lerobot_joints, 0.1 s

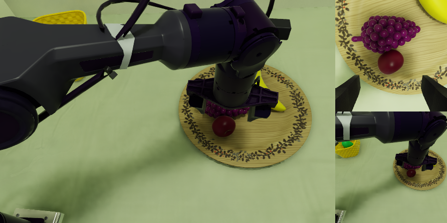R joints -63 123 -100 9 68 -55, 231 -387 108, 16 -1 -99, -20 -98 -2, 82. Camera -31 -333 511, 54 12 -83, 5 -99 -11
{"j1.pos": -63.1, "j2.pos": 123.4, "j3.pos": -100.3, "j4.pos": 9.2, "j5.pos": 67.7, "j6.pos": -54.8, "grip.pos": 81}

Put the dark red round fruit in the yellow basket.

{"j1.pos": -62.9, "j2.pos": 126.4, "j3.pos": -98.8, "j4.pos": 10.0, "j5.pos": 63.8, "j6.pos": -54.9, "grip.pos": 81}
